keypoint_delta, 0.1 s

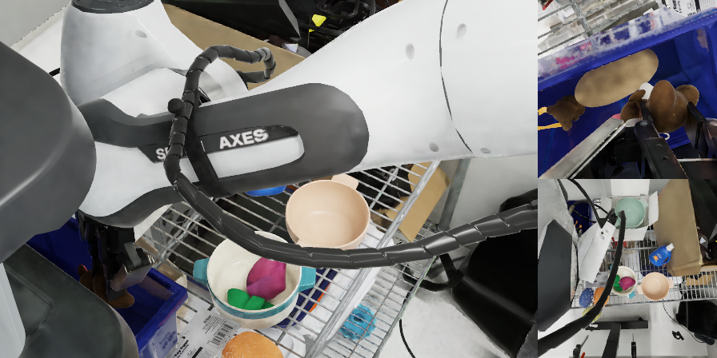R -181 703 423, -15 97 -21, 57 -9 -82, 31. Camera 872, 0 78 63, 100 0 0

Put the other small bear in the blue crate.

R476537496507497487485500515
